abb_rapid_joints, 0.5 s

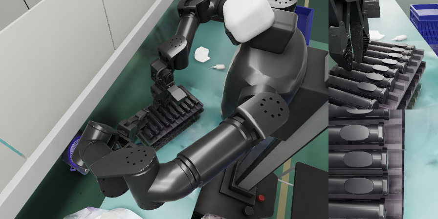R joints -85 -19 101 -114 7 34 79, 340 41 171, 0 0 -100, 47 88 0, 29. L joints -105 60 -129 -87 -52 -57 37, 361 156 242, -14 -88 -45, 7 44 -89, 40. Camera 94 573 1024, 23 -51 -83, -92 -39 -1
T_ROB_R: MoveAbsJ [-85.4,-18.7,101.0,-113.6,7.4,34.4,79.2], vmax, fine, tool0;
T_ROB_R: g_MoveTo 28.9;
T_ROB_L: MoveAbsJ [-105.4,60.1,-129.2,-86.8,-52.1,-57.5,36.9], vmax, fine, tool0;
T_ROB_L: g_MoveTo 40.3;

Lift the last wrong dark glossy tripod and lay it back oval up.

T_ROB_R: MoveAbsJ [-84.0,-15.5,98.8,-107.6,8.3,31.5,80.9], vmax, fine, tool0;
T_ROB_R: g_MoveTo 29.1;
T_ROB_L: MoveAbsJ [-105.8,60.3,-129.3,-86.4,-52.7,-57.8,36.8], vmax, fine, tool0;
T_ROB_L: g_MoveTo 40.9;
